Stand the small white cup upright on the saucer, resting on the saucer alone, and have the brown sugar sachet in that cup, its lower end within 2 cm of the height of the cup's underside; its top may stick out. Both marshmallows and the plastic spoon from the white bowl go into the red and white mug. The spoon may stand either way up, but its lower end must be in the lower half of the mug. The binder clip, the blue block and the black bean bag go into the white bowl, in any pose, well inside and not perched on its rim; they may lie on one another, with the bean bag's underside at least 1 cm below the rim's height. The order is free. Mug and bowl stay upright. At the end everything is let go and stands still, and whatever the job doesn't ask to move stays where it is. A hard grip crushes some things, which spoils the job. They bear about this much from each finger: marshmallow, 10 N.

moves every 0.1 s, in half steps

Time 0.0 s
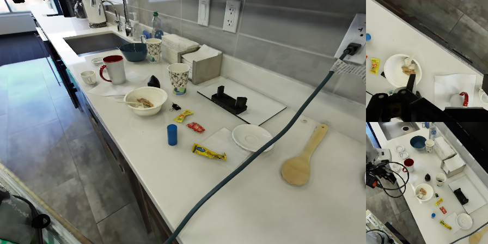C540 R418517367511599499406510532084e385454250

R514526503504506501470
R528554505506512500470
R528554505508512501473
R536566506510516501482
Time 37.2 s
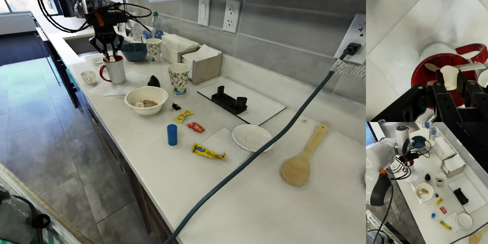C540 R422576442501600498412500453018e419462333

R498530518505494504500
R499526516503494503500
R499528515503496503500
R497532514
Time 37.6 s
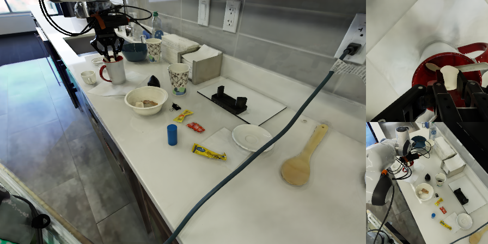C540 R422577443501600499412501452018e420462334

R497538514
R498538512
R499534510
R499530508
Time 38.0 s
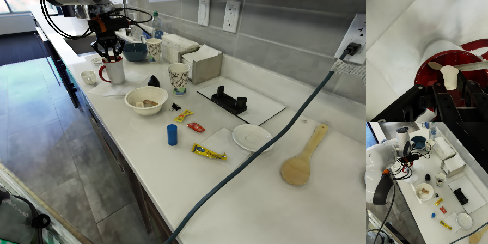C540 R422580443501600499413500452018e420463335

R499524508
R499520508
R499520508
R499520508
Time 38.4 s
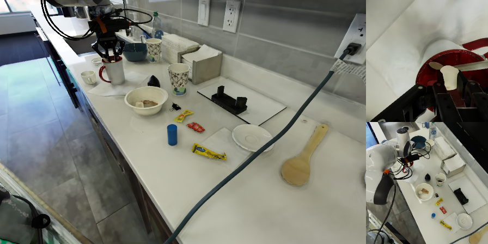C540 R422580444501600500413501451018e421464336

R500518506
R499514504
R498506506
R497496508
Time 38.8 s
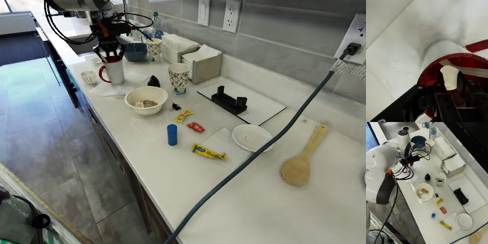C540 R422583443500600499413500451018e422465337

R497492508
R497492508
R500492506
R502494505
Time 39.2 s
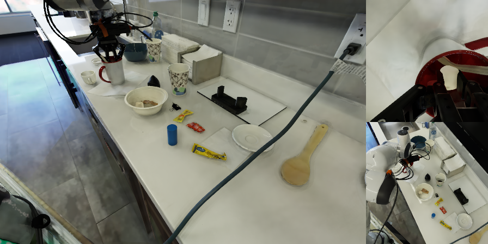C540 R421583444500600500413500451018e422465337

R503494503
R503494503
R502496501
hold
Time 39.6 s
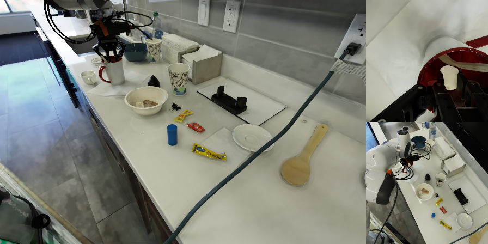C540 R421582445500600500413500451018e422465337

hold
hold
R501500498498500499521
R501500498498500499521
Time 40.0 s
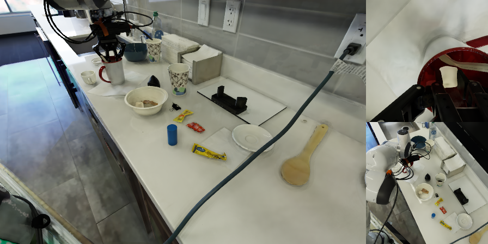C540 R421582445500600500413500451025e422465337

R501500498498500499518
R501500498498500499510
hold
hold
